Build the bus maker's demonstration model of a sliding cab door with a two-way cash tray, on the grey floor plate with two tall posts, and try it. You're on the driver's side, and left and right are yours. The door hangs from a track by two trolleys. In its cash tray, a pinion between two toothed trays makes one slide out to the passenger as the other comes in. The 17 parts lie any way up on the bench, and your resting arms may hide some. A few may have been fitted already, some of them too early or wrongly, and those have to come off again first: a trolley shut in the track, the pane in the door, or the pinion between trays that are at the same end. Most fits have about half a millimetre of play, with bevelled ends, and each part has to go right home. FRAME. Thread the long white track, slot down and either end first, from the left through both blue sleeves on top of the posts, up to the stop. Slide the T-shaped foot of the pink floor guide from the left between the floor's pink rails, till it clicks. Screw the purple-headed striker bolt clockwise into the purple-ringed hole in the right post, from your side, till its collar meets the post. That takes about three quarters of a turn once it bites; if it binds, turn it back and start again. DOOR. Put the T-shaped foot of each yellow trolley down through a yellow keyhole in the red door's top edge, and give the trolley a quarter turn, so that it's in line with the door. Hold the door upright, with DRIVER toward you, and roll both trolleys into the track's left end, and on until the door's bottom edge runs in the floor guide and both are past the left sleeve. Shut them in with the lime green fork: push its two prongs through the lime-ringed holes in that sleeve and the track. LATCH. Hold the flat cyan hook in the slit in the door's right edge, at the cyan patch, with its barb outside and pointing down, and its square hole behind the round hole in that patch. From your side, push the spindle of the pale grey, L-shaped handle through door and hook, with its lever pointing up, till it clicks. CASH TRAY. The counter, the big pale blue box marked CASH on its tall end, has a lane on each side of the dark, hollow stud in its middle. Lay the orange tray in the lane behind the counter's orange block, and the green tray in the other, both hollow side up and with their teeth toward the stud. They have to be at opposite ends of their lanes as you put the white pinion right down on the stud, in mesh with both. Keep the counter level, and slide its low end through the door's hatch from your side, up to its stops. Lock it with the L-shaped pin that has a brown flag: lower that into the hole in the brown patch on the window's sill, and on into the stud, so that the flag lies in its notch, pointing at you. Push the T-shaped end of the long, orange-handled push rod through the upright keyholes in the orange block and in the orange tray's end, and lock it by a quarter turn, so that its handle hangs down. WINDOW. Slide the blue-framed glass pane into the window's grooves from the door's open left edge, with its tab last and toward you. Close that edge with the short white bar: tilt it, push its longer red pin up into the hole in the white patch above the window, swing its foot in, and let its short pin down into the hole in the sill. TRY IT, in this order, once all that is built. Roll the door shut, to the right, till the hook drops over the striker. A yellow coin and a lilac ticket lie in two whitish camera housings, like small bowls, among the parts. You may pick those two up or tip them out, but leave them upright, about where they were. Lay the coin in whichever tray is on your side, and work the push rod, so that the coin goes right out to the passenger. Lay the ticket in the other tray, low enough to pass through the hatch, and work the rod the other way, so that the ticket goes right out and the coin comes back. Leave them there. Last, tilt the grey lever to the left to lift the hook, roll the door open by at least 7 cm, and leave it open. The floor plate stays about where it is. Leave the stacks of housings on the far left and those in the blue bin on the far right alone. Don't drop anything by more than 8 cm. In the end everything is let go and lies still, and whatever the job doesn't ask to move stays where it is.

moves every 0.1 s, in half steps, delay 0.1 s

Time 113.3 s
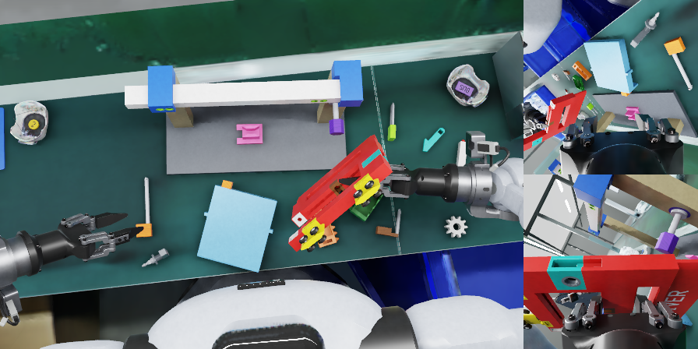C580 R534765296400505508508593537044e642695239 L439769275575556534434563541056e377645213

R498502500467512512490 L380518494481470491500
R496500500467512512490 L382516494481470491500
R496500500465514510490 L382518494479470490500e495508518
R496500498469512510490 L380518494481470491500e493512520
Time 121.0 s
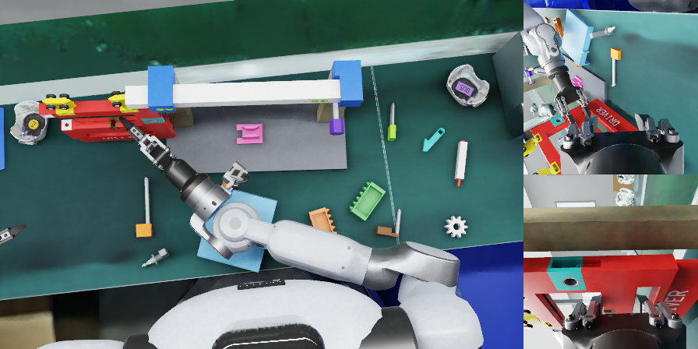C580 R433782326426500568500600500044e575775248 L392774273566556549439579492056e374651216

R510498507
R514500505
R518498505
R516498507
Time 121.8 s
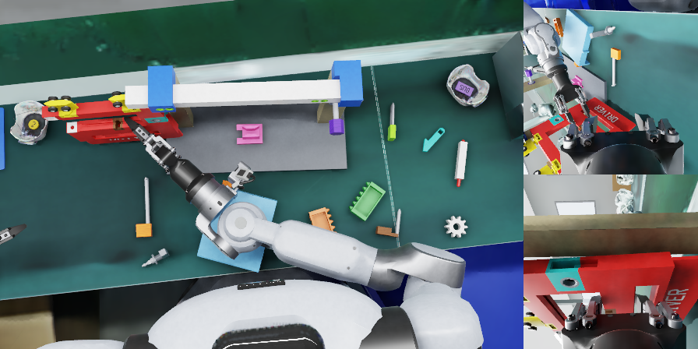C580 R435783326426500567500600500046e577774248 L392774273566556549439579492056e374651216

hold
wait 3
R496500502
R490498501
R490498501
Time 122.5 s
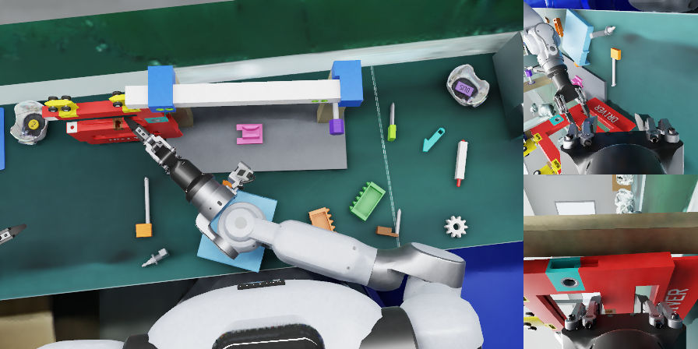C580 R435783326426500567499600500045e576774248 L392774273566556549439579492056e374651216

R488500501
R486500501
R488500499
R488502499
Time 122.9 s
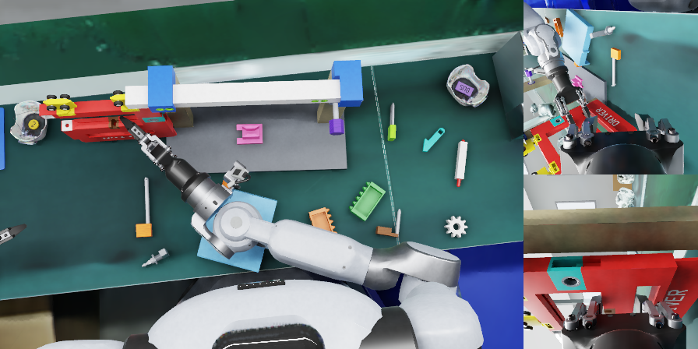C580 R433782326426499567499600500044e575775248 L392774273566556549439579492056e374651216

R486504501
R486502501
R488502501
R486502501
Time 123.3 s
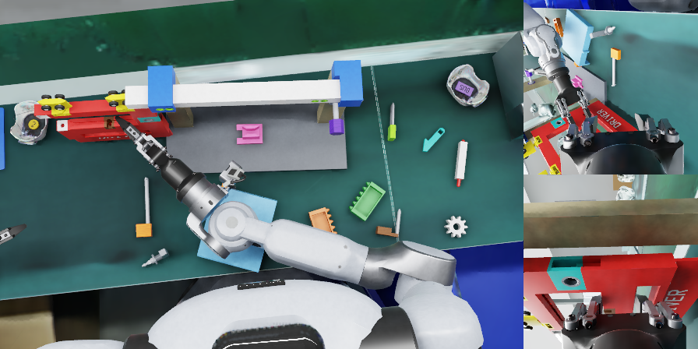C580 R431782326426499567499600500044e573775249 L392774273566556549439579492056e374651216

R488502501
R494504502e495498512
R498504500e499498512
hold
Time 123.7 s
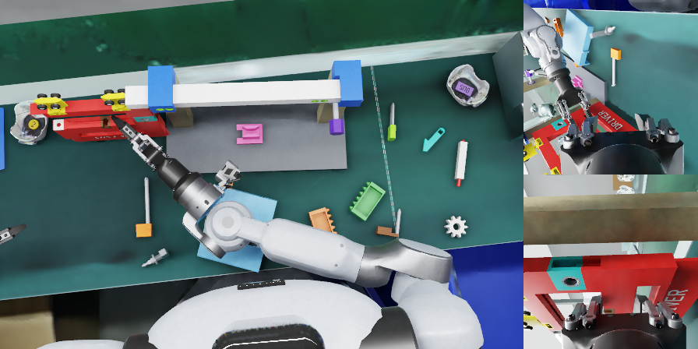C580 R429782326426500567499600500044e572775250 L392774273566556549439579492056e374651216

hold
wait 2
R500502502500504502490
R502500504500508504490
R500500500498506502490
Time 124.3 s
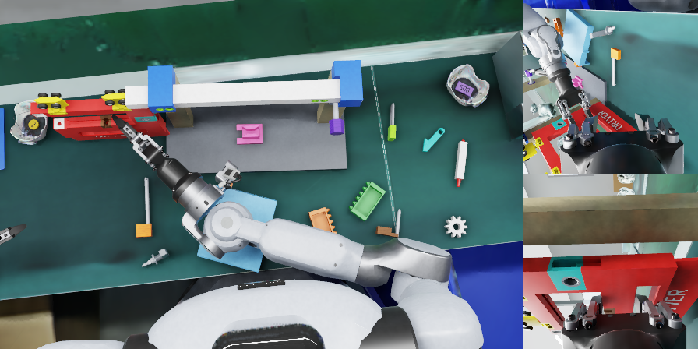C580 R430782326427499569499600500044e571775250 L392774273566556549439579492056e374651216

hold
hold
R500494502
R500494502
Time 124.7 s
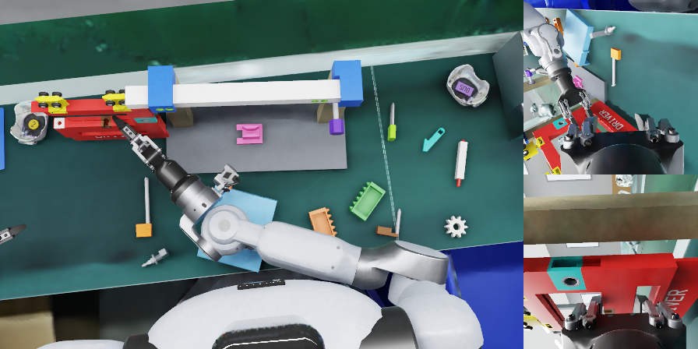C580 R430783326429500570499600499044e570775249 L392774273566556549439579492056e374651216

R500496500
hold
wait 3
R502498500
R502496500
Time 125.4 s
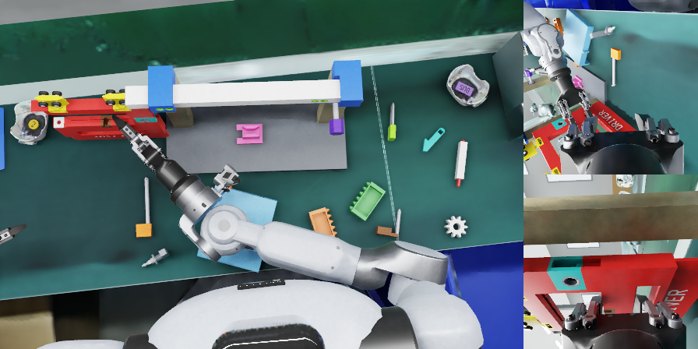C580 R430782326429499570498600499044e570775249 L392774273566556549439579492056e374651216

R508498501
R514502501
R512504503
R510500501
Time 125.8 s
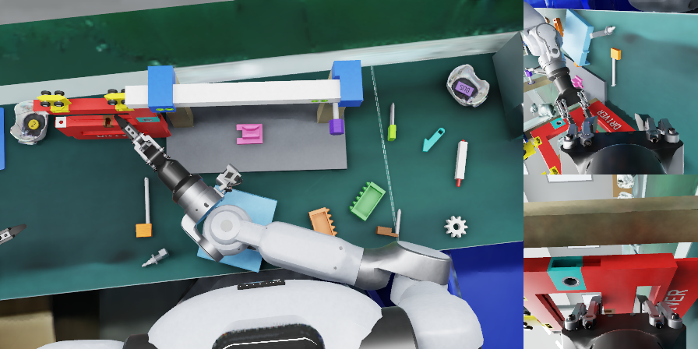C580 R431782326429499570498600499044e571775249 L392774273566556549439579492056e374651216

R512500501
R510500501
R510500501
R512500501
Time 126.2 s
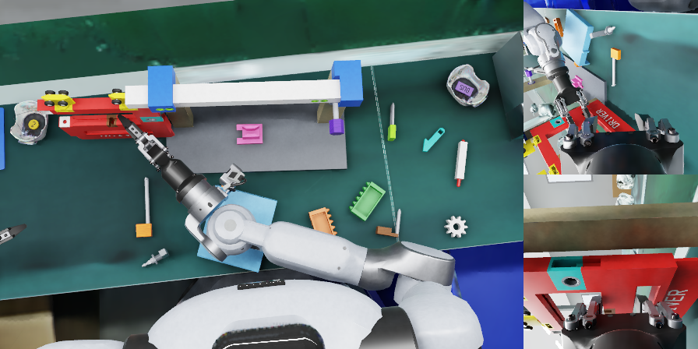C580 R433782326429499570498600499044e573775248 L392774273566556549439579492056e374651216

R512500501
R512500501
R514500501
R510498501
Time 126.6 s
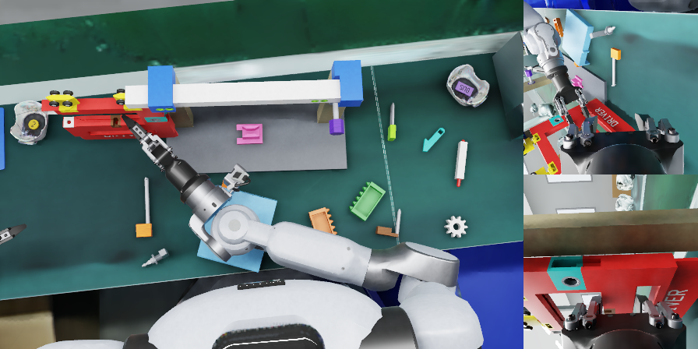C580 R435782326429500570498600499044e575775248 L392774273566556549439579492056e374651216

R510498501
R512500501
R510500501
R510498501
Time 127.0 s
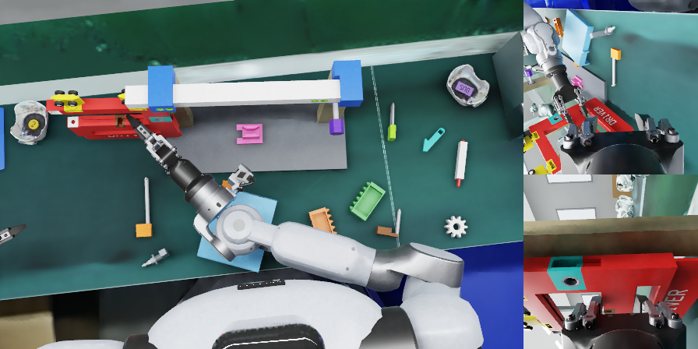C580 R437782327429500570498600499044e577774248 L392774273566556549439579492056e374651216

R514498501
R512498503
R510498503
R512498501
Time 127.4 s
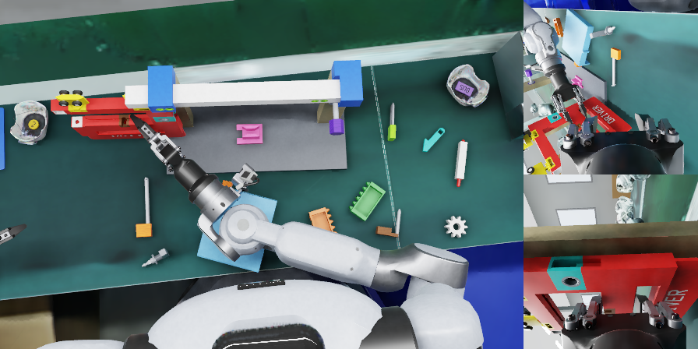C580 R438782327429500570498600499044e579774247 L392774273566556549439579492056e374651216

R512500501
R512500501
R514500501
R512498501
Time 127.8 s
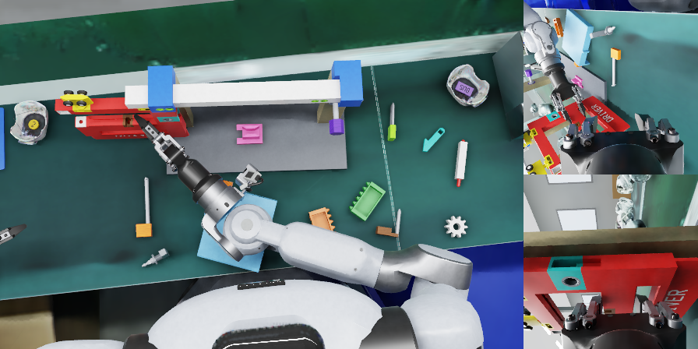C580 R441782327429500570498600499044e580774247 L392774273566556549439579492056e374651216

R510498501
R512500501e509500489
R510500501e507500488
R512500503
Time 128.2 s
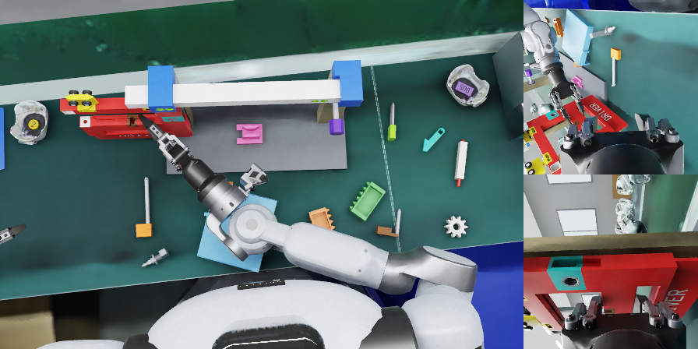C580 R443782327429500570498600499044e582773246 L392774273566556549439579492056e374651216

R514498501
R512498501
R510498501
R512498501
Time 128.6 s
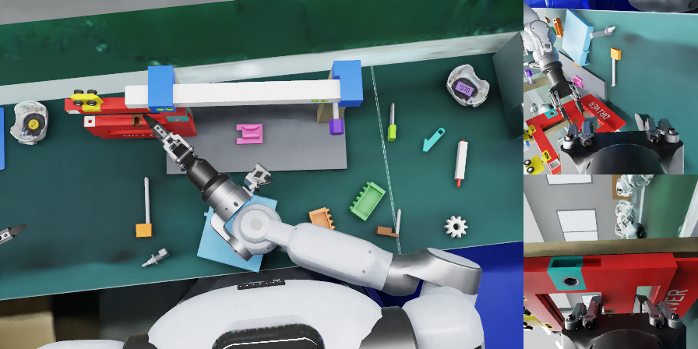C580 R444782327429500570498600499044e583773245 L392774273566556549439579492056e374651216

R512498501
R512498501
R512498501
R510498501
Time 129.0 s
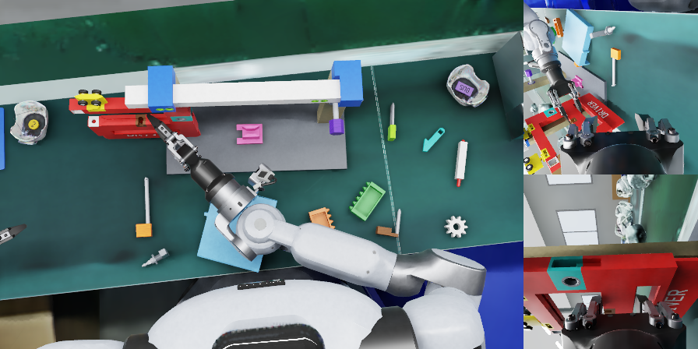C580 R446782327429500570498600499044e585772245 L392774273566556549439579492056e374651216

R510498501
R514500501
R512498501
R512498501
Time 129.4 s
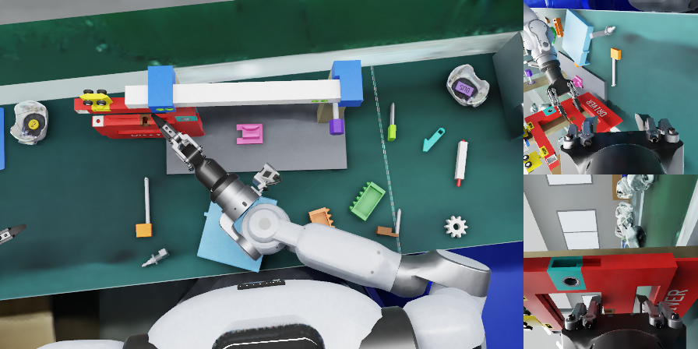C580 R449782327429500570498600499044e587772244 L392774273566556549439579492056e374651216

R512500501
R510498501
R510498501
R514500501
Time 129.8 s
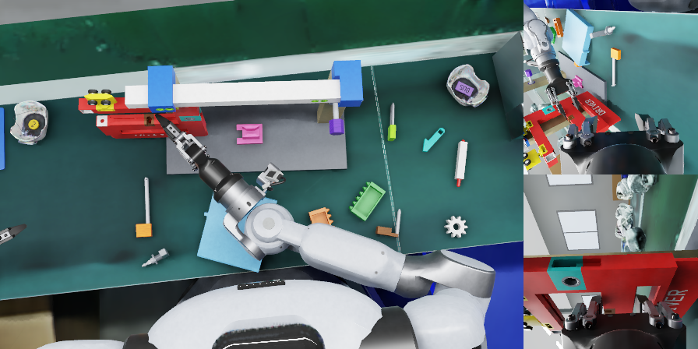C580 R450782327429500570498600499044e589771244 L392774273566556549439579492056e374651216

R512498501
R510498501e507500488
R512498501e507500486
R512500503
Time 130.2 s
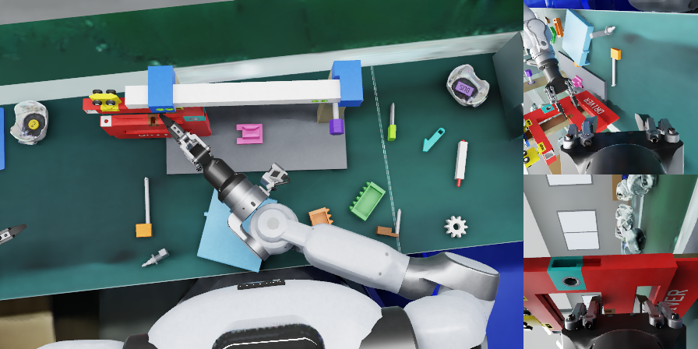C580 R452782327429500570498600499044e590771243 L392774273566556549439579492056e374651216

R506500502
R502498500
hold
hold
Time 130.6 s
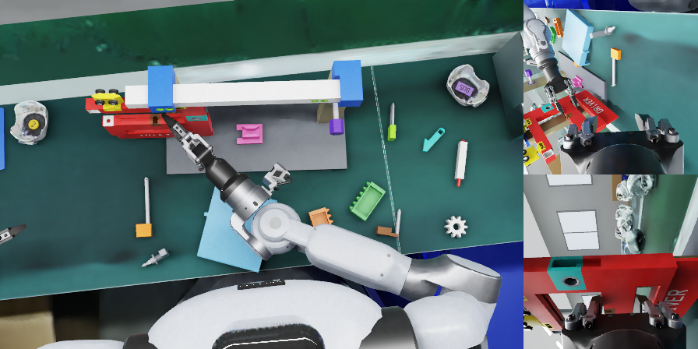C580 R453782327429500570498600499044e591771242 L392774273566556549439579492056e374651216

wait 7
R506500500
R512500501
R510500501
R508500499
R510500499
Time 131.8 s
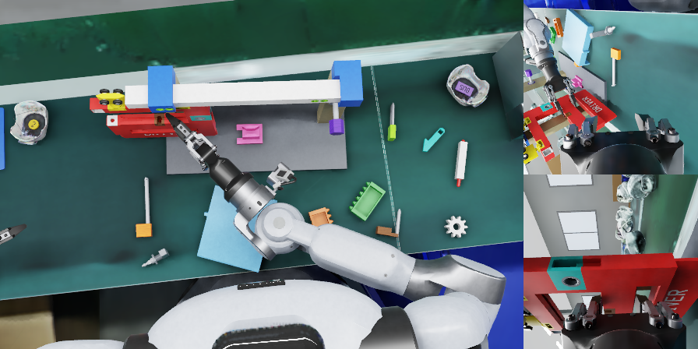C580 R455782327429499570498600499044e592770242 L392774273566556549439579492056e374651216

R512500501
R510500501
R512500501
R510500499
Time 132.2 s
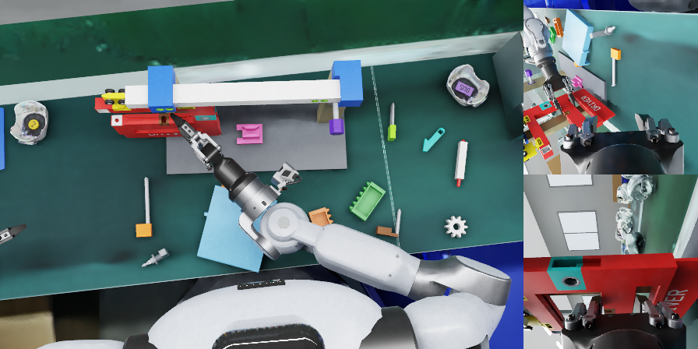C580 R458782327429499570498600499044e594769241 L392774273566556549439579492056e374651216

R512500499
R512500499
R510500501
R510500501
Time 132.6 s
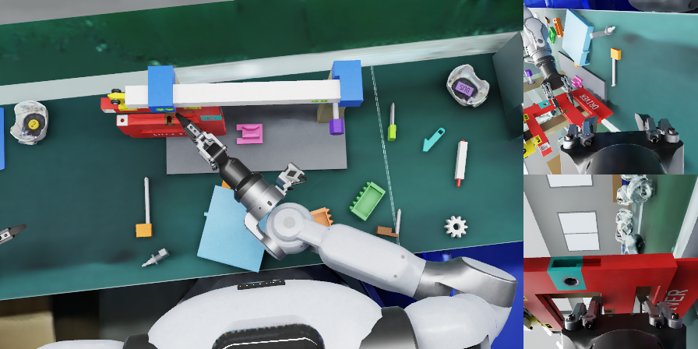C580 R460782327429499570498600499044e596768241 L392774273566556549439579492056e374651216

R512500501
R510500501
R510500501
R512500501
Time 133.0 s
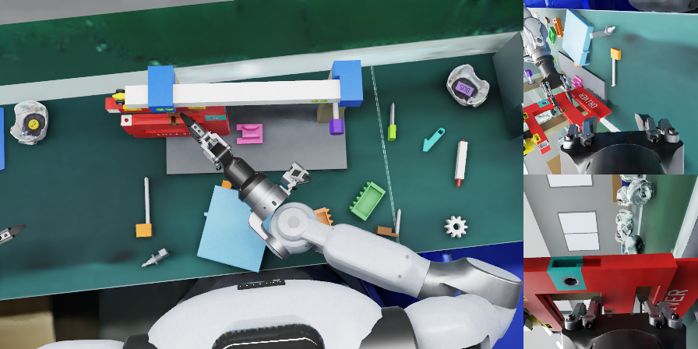C580 R462782327429499570498600499044e598767240 L392774273566556549439579492056e374651216

R512500501e505498486
R512500501e505500486
R512500501
R512500501
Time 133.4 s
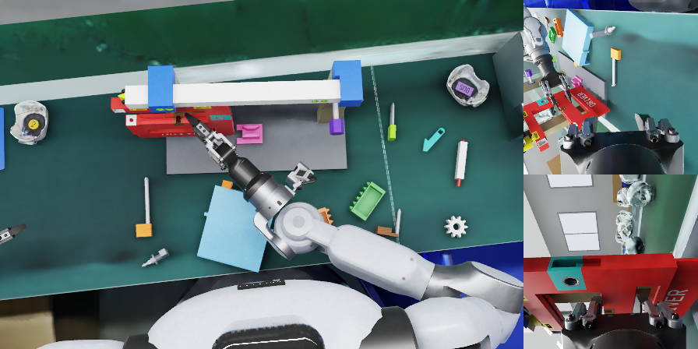C580 R464782328429499570498600499044e599767238 L392774273566556549439579492056e374651216

R512500501
R512500501
R510500501
R510500501
